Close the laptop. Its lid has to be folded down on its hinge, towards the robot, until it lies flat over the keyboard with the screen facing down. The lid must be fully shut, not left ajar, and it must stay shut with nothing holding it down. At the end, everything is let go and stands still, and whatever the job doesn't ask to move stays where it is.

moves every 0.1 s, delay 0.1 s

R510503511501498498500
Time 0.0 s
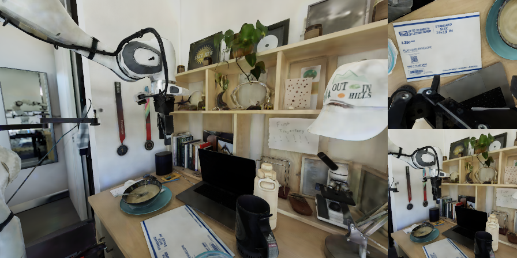C507 R472531382497600504459495591088e380451306

R521506521502495496500
R529508531503493495500
R535510536503492494500
R538509539502491494500
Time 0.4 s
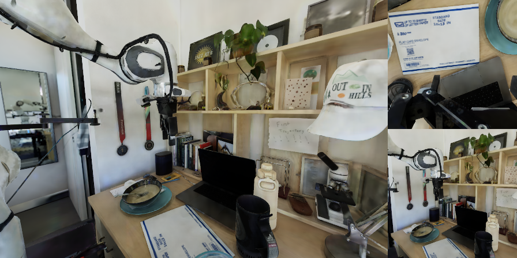C507 R476533387500600507456494589088e382451308

R539508540502491494500
R540507540502491494500
R541507540502491494500
R541507539502491493500
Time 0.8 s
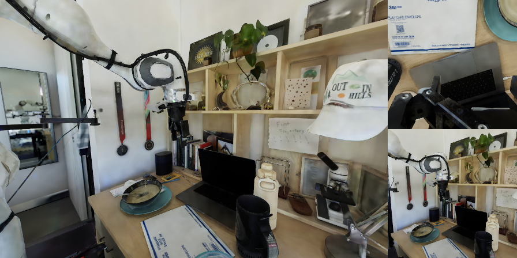C507 R485536398505599510449494586088e390450315

R541507539502491493500
R541507540502491493500
R541507539502491493500
R541507540502491493500
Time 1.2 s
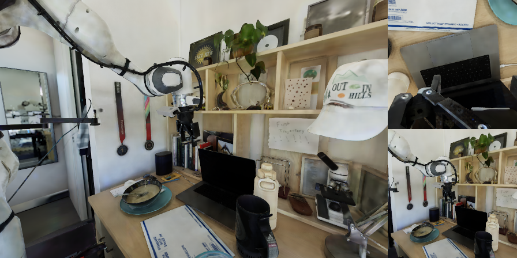C507 R495539408510599514442494582088e399451322

R542507540502491493500
R541507540502491493500
R541507541503491493500
R541507541503490493500
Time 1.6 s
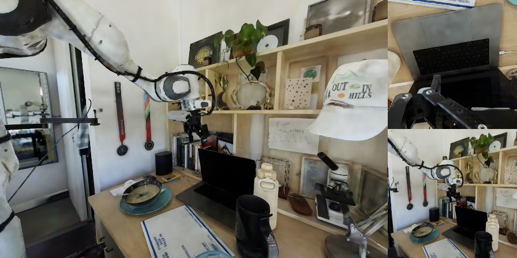C507 R505542418514597518436495577088e407453329

R539507539503491493500
R531505531502493495500
R527503527502494495500
R524501524502494496500
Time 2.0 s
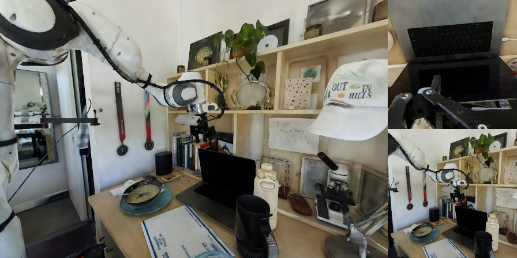C507 R514544427518596521431497572088e414456336

R522500523502495496500
R520500521502495496500
R517500519501496497500
R515500516501496497500
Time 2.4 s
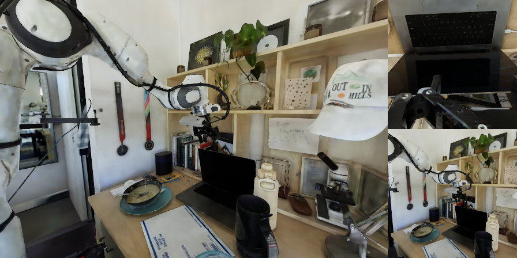C507 R519545432520595523428498570088e418459339

R514500515501497497500
R514499514501497497500
R513499513501497497500
R512499512501497497500
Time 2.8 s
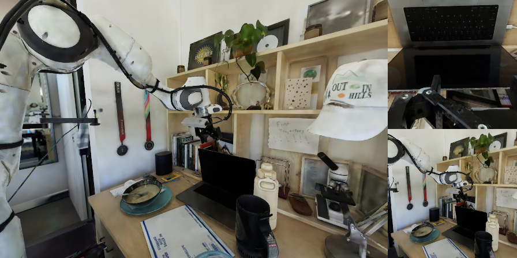C507 R521546435521595524427499568088e420460341

R510499510501497498500
R508499508501497498500
R507498507
R506497506
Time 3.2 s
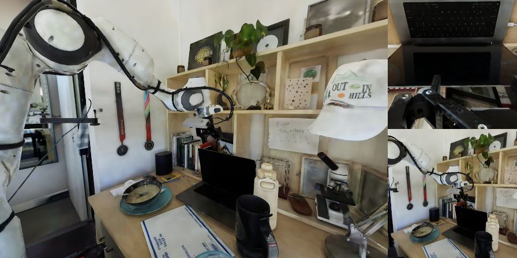C507 R523547436522594525426499567088e421461342

R506497505
R505497505
R504498504
R503499503
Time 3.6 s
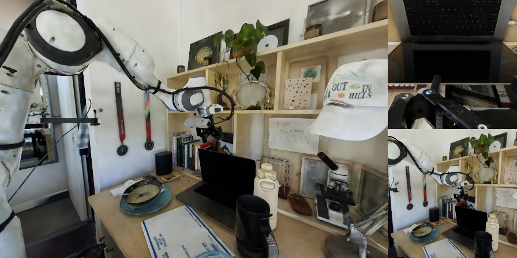C507 R523546437522594525425500566088e421461342

R502500502
hold
hold
hold
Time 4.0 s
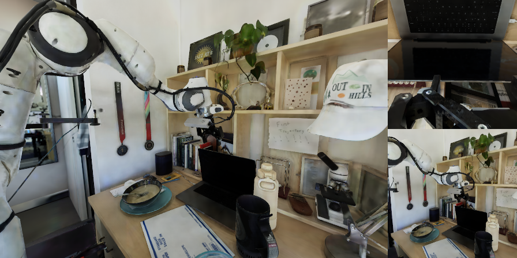C507 R524546438523594526425500566088e422462343

hold
hold
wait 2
R508502509501500499500
R517505519502500498500
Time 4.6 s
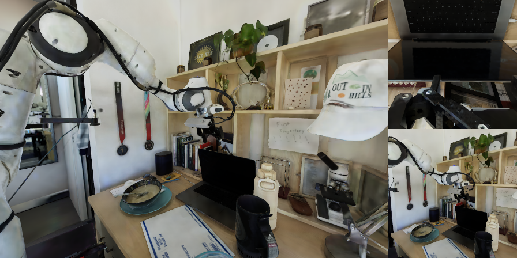C507 R524546438523594526425500566088e423462343

R525508528503500497500
R530511534504500497500
R532513537504501496500
R533512538504501496500
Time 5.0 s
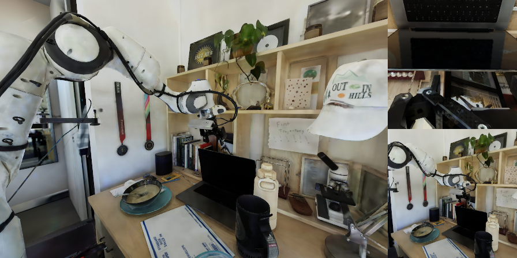C507 R530547444525592529425500566088e426466346

R531519537504501496500
R529525535504501496500
R521534526503501497500
R513541518
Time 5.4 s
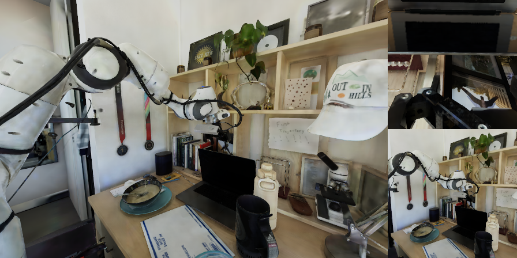C507 R538553453528590533425500566088e433473352

R503540507
R495536498
R483526486
R473518474499500501500
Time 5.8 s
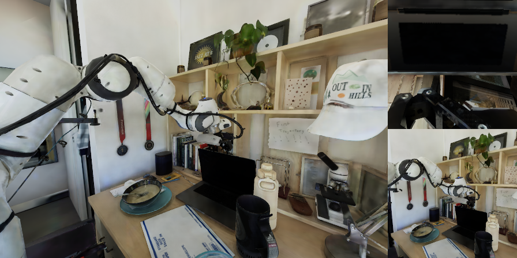C507 R540565455530589534425500566088e437478356

R465514465497500503500
R457517456494500505500
R457519456493500506500
R456524455493500506500
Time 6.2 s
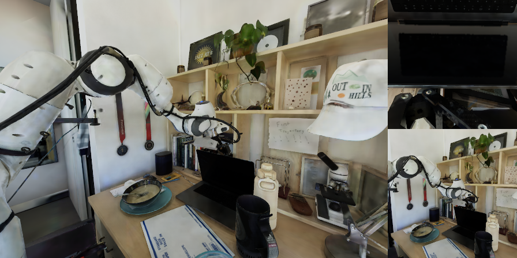C507 R536569450529590533425500566088e435475353

R455529455492500507500
R459529458493500506500
R459534459493500506500
R460539459492500506500
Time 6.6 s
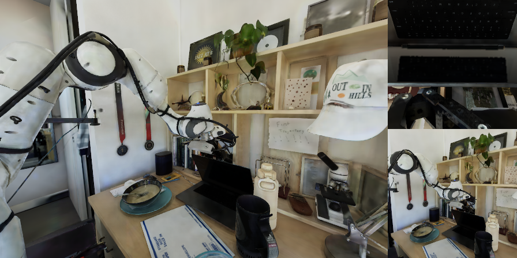C507 R528574442525592529425500566088e431470350

R464535462493501506500
R466535463493501506500
R468535464493501505500
R471532467494500505500
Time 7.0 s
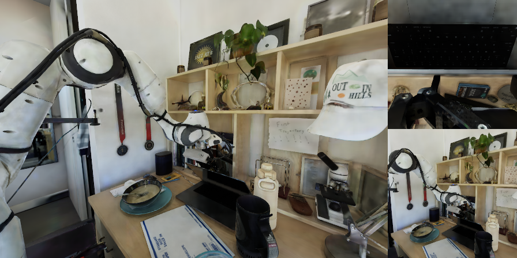C507 R521585434520595524425499566088e431469349

R473535468493500504500
R475538470493500505500
R478537473493500504500
R482542476493500504500
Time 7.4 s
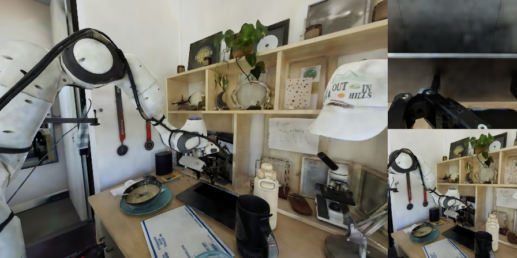C507 R514595428515597520425498566088e431470349

R485545478493500504500
R488544481493500503500
R491541484494500502500
R494536487495500501500
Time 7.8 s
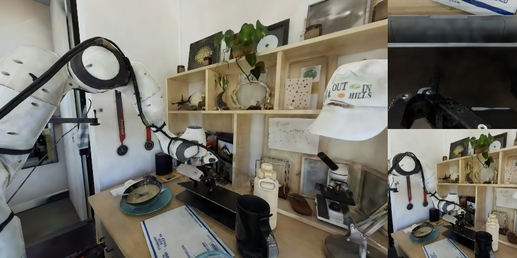C507 R510606424510598515425497566088e434473351

R496529489495500501500
R497523490496500500500
R499516492496500500500
R501513494497500499500
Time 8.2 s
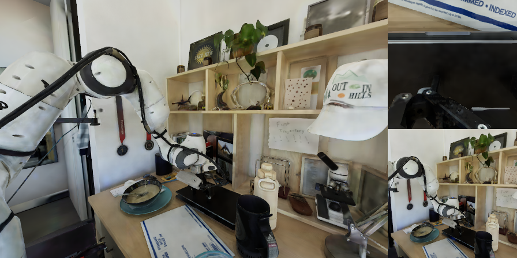C507 R508614422508599513425497566088e436476354

R502512495497500499500
R502512495497500498500
R502513495497500498500
R502514495497500498500
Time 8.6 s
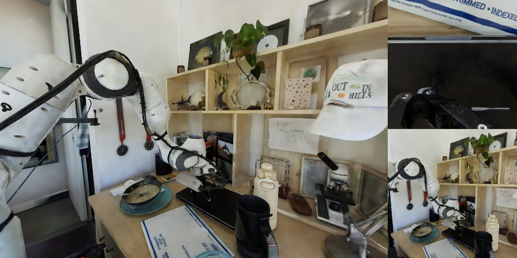C507 R508617422507599513425497566088e437477354

R502513495497500498500
R502510496497500498500
R502508495497500499500
R502508495
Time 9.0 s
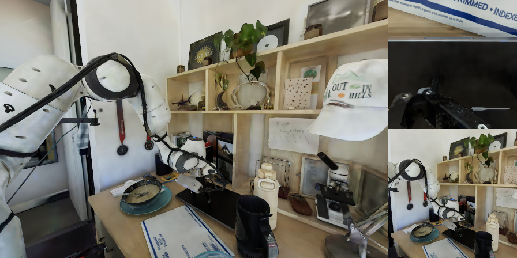C507 R508618422508599513425497566088e438478355

R502508495
R501508495
R501508495
R500508496
R499508496
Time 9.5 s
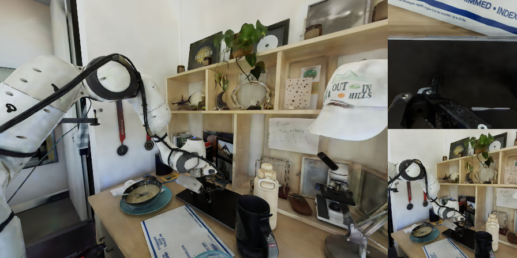C507 R509618422509599512424499565088e438479355

R499507496
R499507496
R499507496
R499507496
R499507496
R499507496
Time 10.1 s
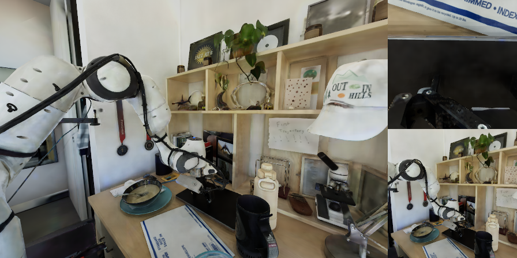C507 R509618422509599511424499566088e438479355

R499507496
R499507496
R499487496
R499467496
R496444493
R492422490
R489429490
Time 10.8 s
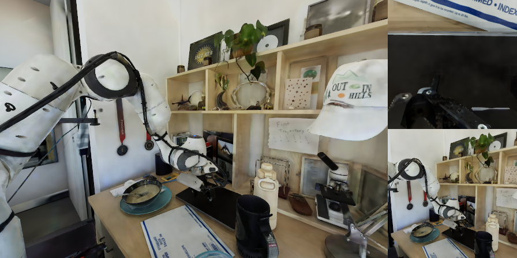C507 R510614422509599511425499566088e436477354

R483427484
R476431477
R477449478
R479464480
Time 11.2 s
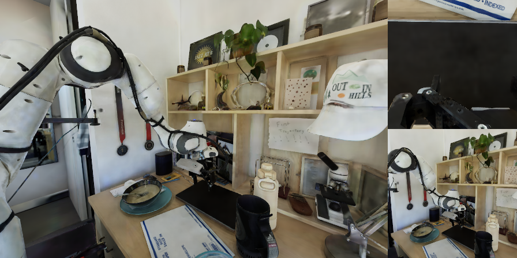C507 R510596421510599512425500566088e430468349

R483478484
R485487487
R488490489
R489490490
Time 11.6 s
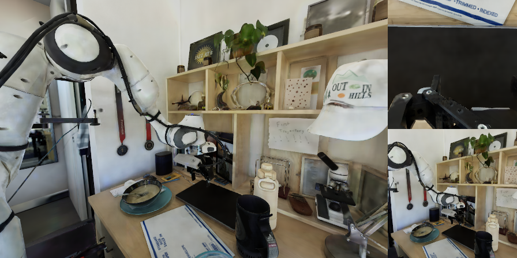C507 R508592419509599511425500566088e426465345

R491489492
R493489494
R496493496
R498497498
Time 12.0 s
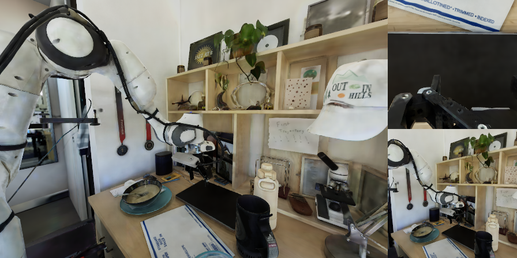C507 R505589417509599510425500566088e424463344

hold
R501503501
R502503502
R503503502
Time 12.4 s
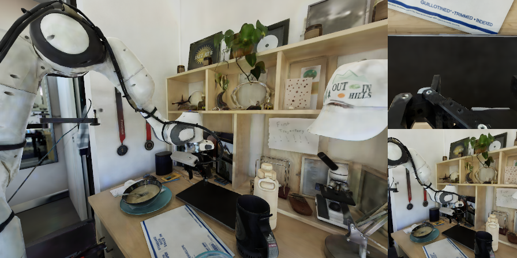C507 R504588416508599510425500566088e423462343

R503502503
R503502503
R503502503
R503502502
R503502503
R503502503
R503501503
R503500502
R502500502
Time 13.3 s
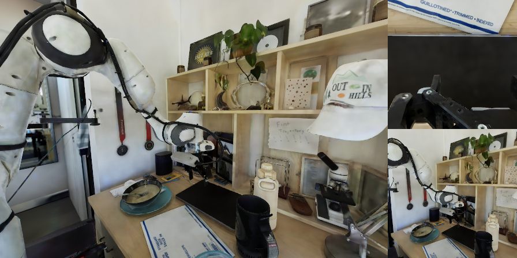C507 R505589416508599510425500566088e424463343

hold
hold
hold
hold
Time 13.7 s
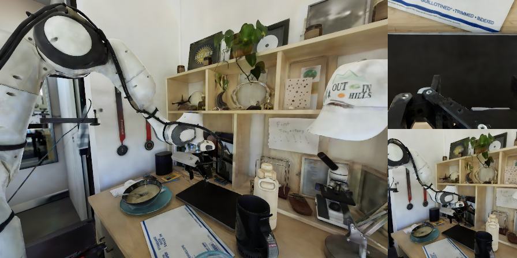C507 R505589417509599510425500566088e424463344

hold
hold
hold
hold
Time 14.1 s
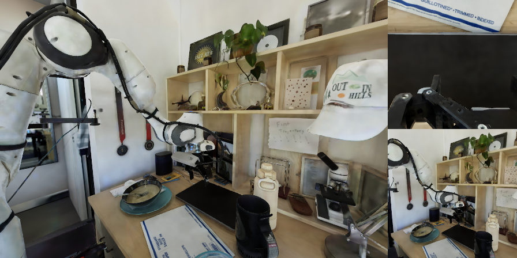C507 R505589417509599510425500566088e424463344

hold
hold
hold
hold
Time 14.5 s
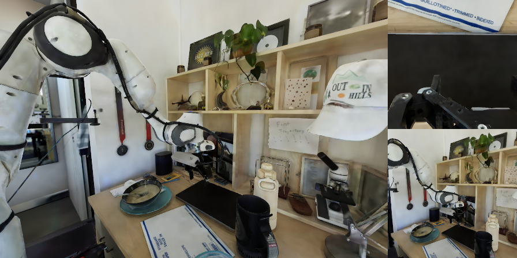C507 R505589417508599510425500566088e424463344

hold
hold
hold
hold
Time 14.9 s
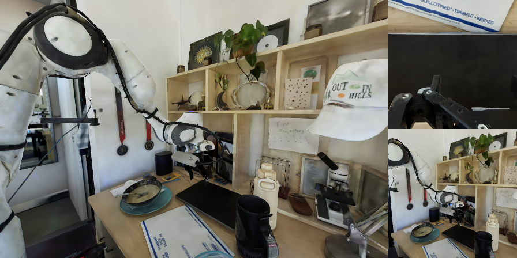C507 R505589417508599510425500566088e424463343

done
